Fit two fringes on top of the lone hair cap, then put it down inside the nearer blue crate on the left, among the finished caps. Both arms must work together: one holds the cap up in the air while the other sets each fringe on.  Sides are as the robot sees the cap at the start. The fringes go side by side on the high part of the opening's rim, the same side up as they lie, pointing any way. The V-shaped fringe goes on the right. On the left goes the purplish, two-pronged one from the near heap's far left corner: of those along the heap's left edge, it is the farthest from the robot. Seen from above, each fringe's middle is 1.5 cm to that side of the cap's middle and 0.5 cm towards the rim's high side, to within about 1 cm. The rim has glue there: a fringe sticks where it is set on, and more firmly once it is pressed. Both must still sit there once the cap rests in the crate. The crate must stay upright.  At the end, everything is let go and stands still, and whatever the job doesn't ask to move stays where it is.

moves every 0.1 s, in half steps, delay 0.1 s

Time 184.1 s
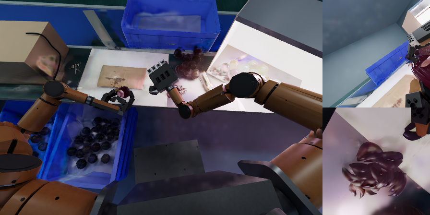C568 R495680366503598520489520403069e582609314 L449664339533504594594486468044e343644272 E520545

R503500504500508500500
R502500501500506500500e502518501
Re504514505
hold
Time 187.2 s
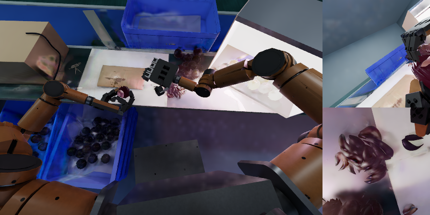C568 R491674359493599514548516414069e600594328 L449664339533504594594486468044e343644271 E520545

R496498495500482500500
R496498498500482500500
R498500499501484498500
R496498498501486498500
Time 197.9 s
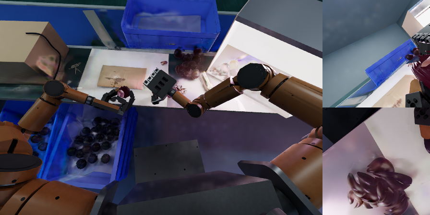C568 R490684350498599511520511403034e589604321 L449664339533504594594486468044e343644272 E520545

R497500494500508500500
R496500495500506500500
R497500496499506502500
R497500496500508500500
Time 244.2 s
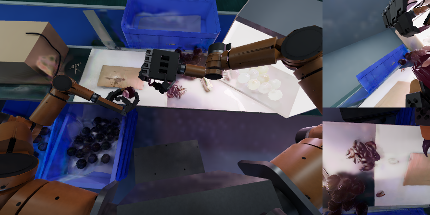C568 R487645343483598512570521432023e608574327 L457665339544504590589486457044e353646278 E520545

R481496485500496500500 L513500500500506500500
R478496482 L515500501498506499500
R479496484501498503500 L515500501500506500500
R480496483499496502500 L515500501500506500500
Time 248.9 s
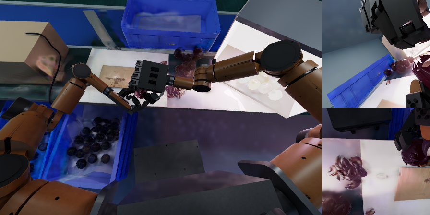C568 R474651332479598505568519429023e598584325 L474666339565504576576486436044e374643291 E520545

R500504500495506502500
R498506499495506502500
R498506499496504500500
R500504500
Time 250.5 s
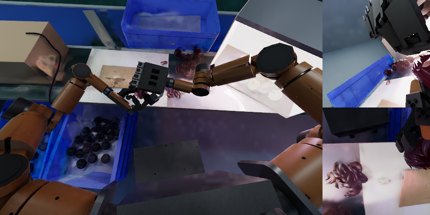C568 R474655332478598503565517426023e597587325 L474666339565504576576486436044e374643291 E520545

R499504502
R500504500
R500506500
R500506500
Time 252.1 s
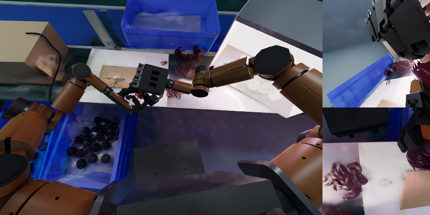C568 R474657332478597502565517426023e596589325 L474666339565504576576486436044e374643291 E520545

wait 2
R499498502501502503500
R498498504
R499500502500500504500
R500498504501500507500
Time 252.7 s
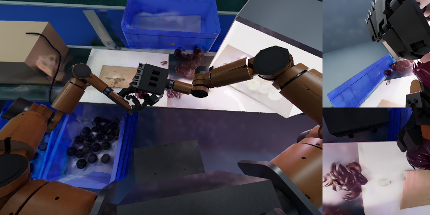C568 R474657333475597503564519425023e596590326 L474666339565504576576486436044e374643291 E520545

R500500504502500505500
R500500504503500506500
R498500504
hold
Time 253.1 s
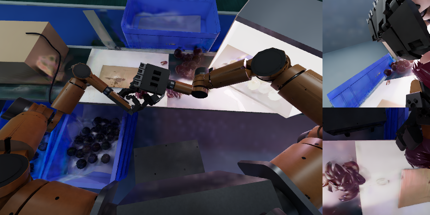C568 R474657333472596504564522426023e597592326 L474666339565504576576486436044e374643291 E520545

hold
hold
R500492500500502500513
R499488497500502500513
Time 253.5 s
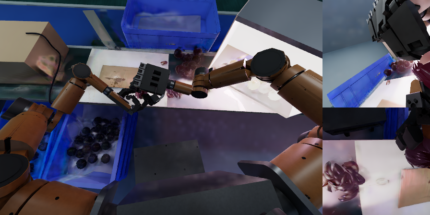C568 R474657333472596504563522425031e597592326 L474666339565504576576486436044e374643291 E520545

R499486497
R501484498
R503476499
R507468499
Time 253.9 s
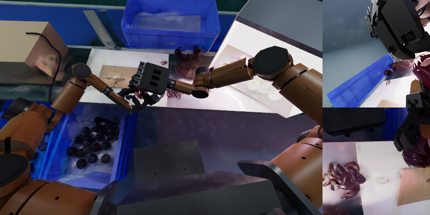C568 R474653333472596504563522425036e598589326 L474666339565504576576486436044e374643291 E520545

R515464497
R521464495
R510478498
R502494501
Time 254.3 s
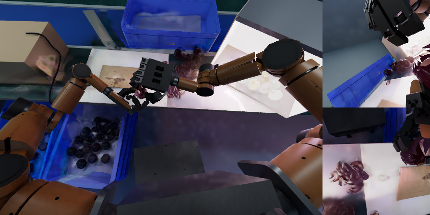C568 R477647332472596504563522425036e601584327 L474666339565504576576486436044e374643291 E520545

hold
hold
R495504502
R489508503
R489510503
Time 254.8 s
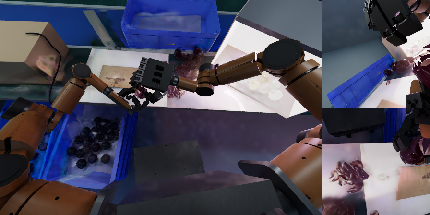C568 R476647332472596504563522425036e600584327 L474666339565504576576486436044e374643291 E520545

R492508503
R492508503
R492508503
R493506501
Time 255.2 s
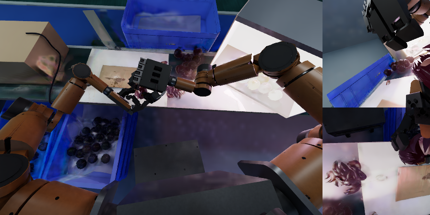C568 R474649333472596504563522425036e598586326 L474666339565504576576486436044e374643291 E520545

R495506502
R495506502
R495504502
R495504502
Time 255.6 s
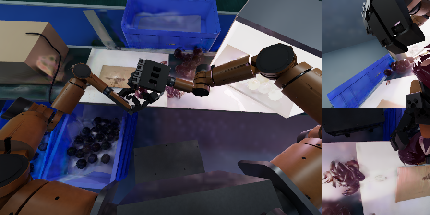C568 R473651334472596504563522425036e597588326 L474666339565504576576486436044e374643291 E520545

R495504502
R497504501
R497504501
R497504501
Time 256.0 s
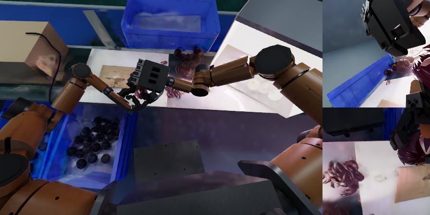C568 R472652334472596504563522425036e597589325 L474666339565504576576486436044e374643291 E520545

R497502501
hold
R497502501
R496504500
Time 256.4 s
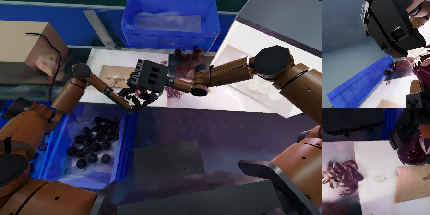C568 R472652334472596504563522425036e596589325 L474666339565504576576486436044e374643291 E520545

R497504501
R497502501
R497502501
R497504501
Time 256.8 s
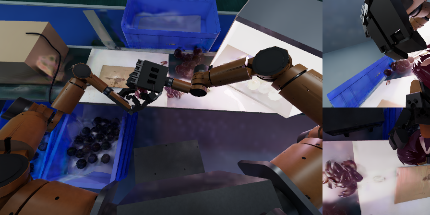C568 R471653334472596504563522425036e596590325 L474666339565504576576486436044e374643291 E520545

R497504501
hold
hold
hold
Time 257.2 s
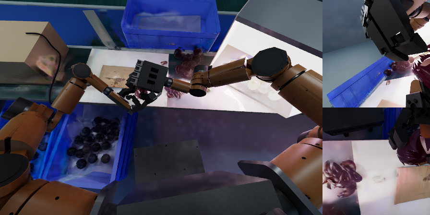C568 R471653334472596504563522425036e595590325 L474666339565504576576486436044e374643291 E520545

hold
R497500501
R495500502
R495500502
hold
R497502501
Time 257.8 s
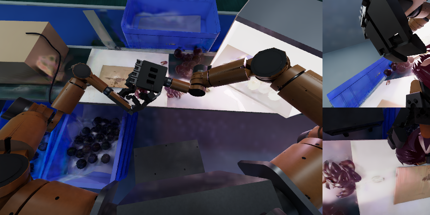C568 R470653335472596504563522425036e595591325 L474666339565504576576486436044e374643291 E520545

hold
R496502503
hold
R497500501
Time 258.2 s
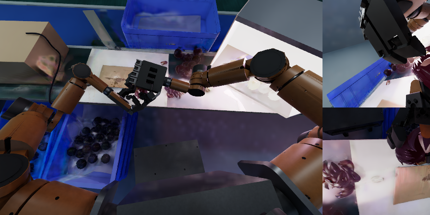C568 R469654335472596504563522425036e594591324 L474666339565504576576486436044e374643291 E520545

R496500500
R495500502
hold
hold
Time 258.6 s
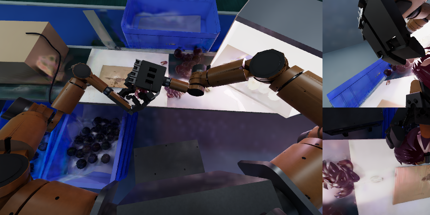C568 R469654335472596504563522425036e594591324 L474666339565504576576486436044e374643291 E520545

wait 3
R505496498
R509490496
R517484489
R524480481
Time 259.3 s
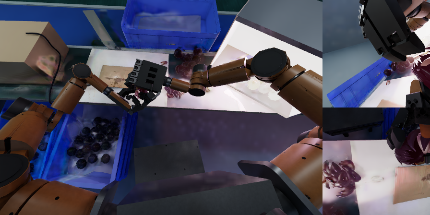C568 R471652334472596505563522425036e595590325 L474666339565504576576486436044e374643291 E520545

R514488490
hold
hold
hold
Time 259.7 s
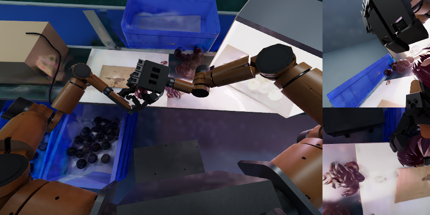C568 R473650332472596504563522425036e597588325 L474666339565504576576486436044e374643291 E520545

R497502501503500504500
R496502500508502506500
R496504498510502507500
R496506498507502508500
R497506501507502508500
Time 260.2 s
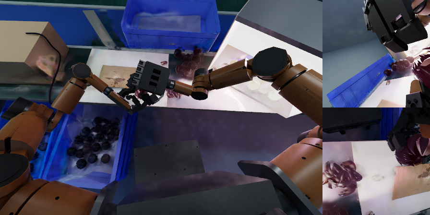C568 R472650333466594511560530426036e596591325 L474666339565504576576486436044e374643291 E520545

R496504498508502506500
R496504498507502504500
R498506499
R497506501501500503500
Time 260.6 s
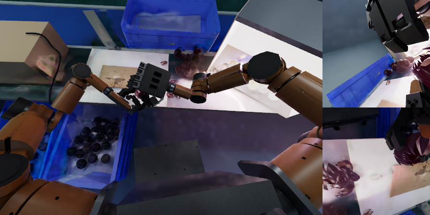C568 R471651332463592516558536427036e594595325 L474666339565504576576486436044e374643291 E520545

R497504501
R497504501502500501500
hold
R500504500
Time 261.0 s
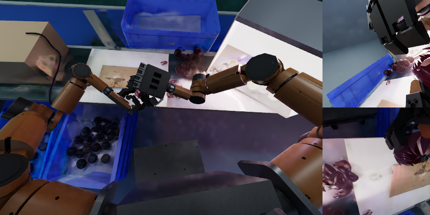C568 R471652333462591517558537427036e594597324 L474666339565504576576486436044e374643291 E520545

R499504502
R497504501
R498504499
R500504500
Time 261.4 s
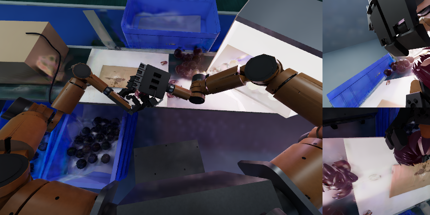C568 R470653333462591517558537427036e593597324 L474666339565504576576486436044e374643291 E520545

R499504502
R499506502
R502506501
hold
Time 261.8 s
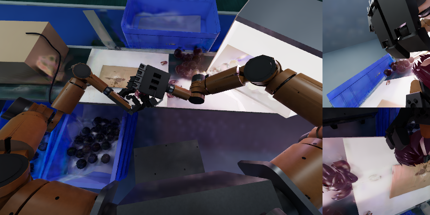C568 R470654333462591517558537427036e593598324 L474666339565504576576486436044e374643291 E520545

R500502500
R499504502
R501504503
R502506501
